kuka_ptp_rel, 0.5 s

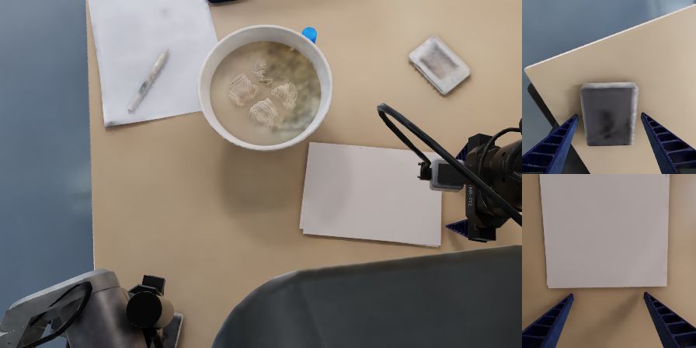R joints -12 -58 24 -100 -65 67 -146, 295 -298 17, 7 30 -95, 98 -22 1, 92. L joints -18 56 -60 -132 32 85 -55, 149 192 16, 2 5 -100, 95 -31 0, 83. Camera 135 28 885, 26 -3 -96, -12 -99 0

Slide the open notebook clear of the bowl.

R: PTP_REL {A1 -3.46, A2 3.76, A3 6.00, A4 -5.83, A5 7.20, A6 1.94, A7 11.47}
R: GRIP(93.4)
L: PTP_REL {A1 7.13, A2 17.89, A3 6.19, A4 -13.50, A5 -1.36, A6 -12.89, A7 2.06}
L: GRIP(77.9)
